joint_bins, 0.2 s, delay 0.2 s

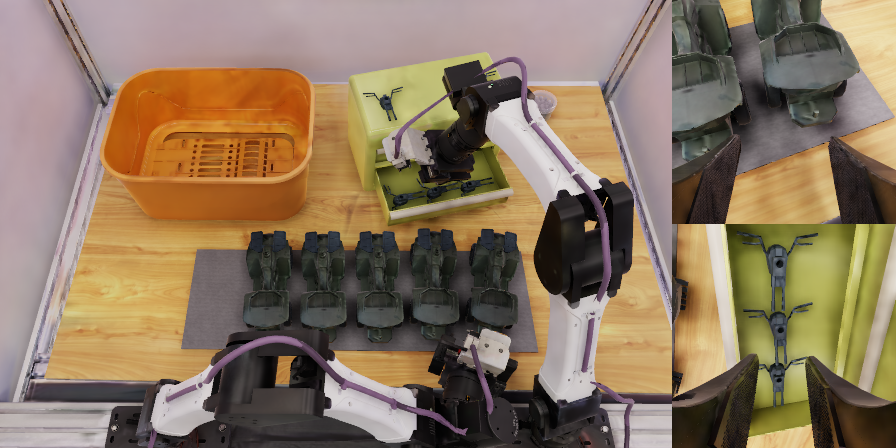R joints 17 116 107 -65 -22 -86, 423 -146 140, 12 41 -90, 95 23 23, 33. L joints -93 127 76 17 -69 -32, 122 -189 69, 91 -35 -22, -36 -93 -1, 64. Camera -183 21 969, 51 2 -86, 1 -100 -1

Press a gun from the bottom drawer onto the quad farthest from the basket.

130 135 135 125 128 131 90 128 128 128 128 128 128 194
